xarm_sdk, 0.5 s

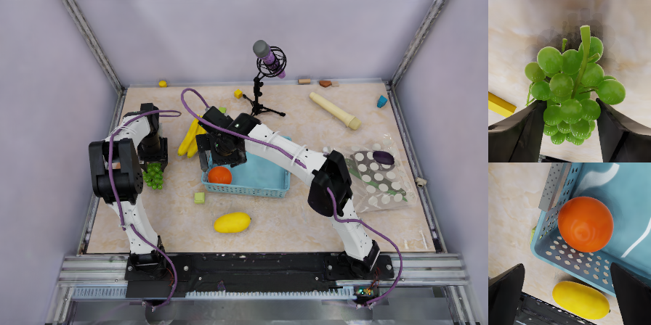R 290 120 141, 28 35 -90, 29 -92 -26, 86. L 339 363 33, 2 18 -98, 14 -97 -18, 50. Camera -159 13 964, 48 3 -87, 0 -100 -3
right.set_servo_cartesian([290.2, 120.2, 141.1, -163.5, -20.9, 11.5])
right.set_gripper_position(844)
left.set_servo_cartesian([338.7, 362.5, 32.7, -169.8, -2.7, 7.7])
left.set_gripper_position(492)

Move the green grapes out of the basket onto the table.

right.set_servo_cartesian([292.4, 127.8, 145.6, -163.2, -22.6, 10.7])
right.set_gripper_position(849)
left.set_servo_cartesian([344.1, 365.0, 32.5, -169.9, -4.6, 7.6])
left.set_gripper_position(760)
